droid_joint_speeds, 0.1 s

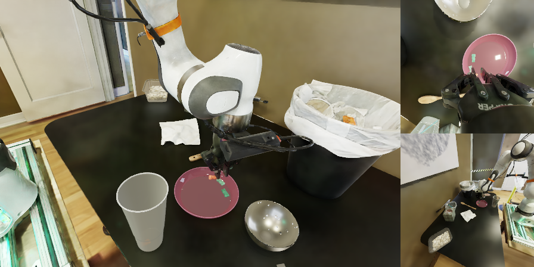R joints -46 30 19 -131 -21 158 -82, 476 -203 67, 1 4 -100, -95 31 0, 23. Camera 127 -486 497, 56 62 -56, 76 -65 5

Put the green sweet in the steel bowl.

[-0.02, 0.01, 0.02, 0.01, 0.00, -0.01, -0.03, 0.74]
